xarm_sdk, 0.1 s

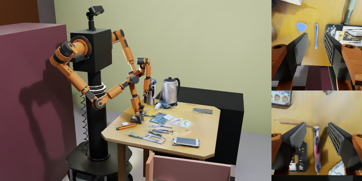R 390 -43 22, 26 -1 -97, -6 -100 0, 40. L 359 175 94, -5 0 -100, -1 -100 0, 29. Camera 938 -1679 890, -32 88 -34, 94 34 0
right.set_servo_cartesian([390.4, -42.8, 22.2, -179.9, -15.0, -3.2])
right.set_gripper_position(472)
left.set_servo_cartesian([359.1, 174.6, 94.1, -179.8, 2.9, -0.4])
left.set_gripper_position(342)

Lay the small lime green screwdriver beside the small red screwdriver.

right.set_servo_cartesian([390.9, -43.7, 40.5, -179.9, -15.0, -3.3])
right.set_gripper_position(487)
left.set_servo_cartesian([359.1, 174.6, 94.2, -179.8, 2.9, -0.5])
left.set_gripper_position(356)
